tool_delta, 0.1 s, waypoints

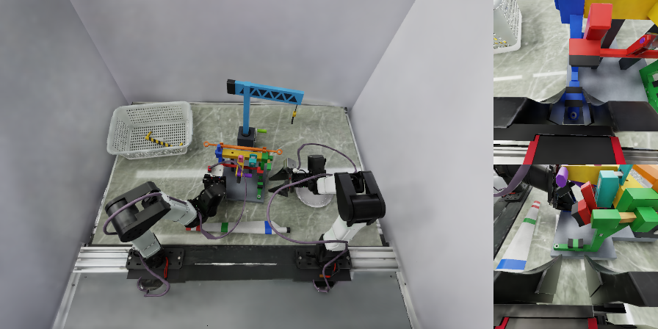R 121 889 428, -98 18 8, 8 1 100, 48. L -96 908 447, 10 36 93, 99 -2 -10, 32. Camera 952, 2 86 50, 100 -2 0

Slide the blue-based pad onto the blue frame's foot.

R500500500500500500502 L508503516499500500468
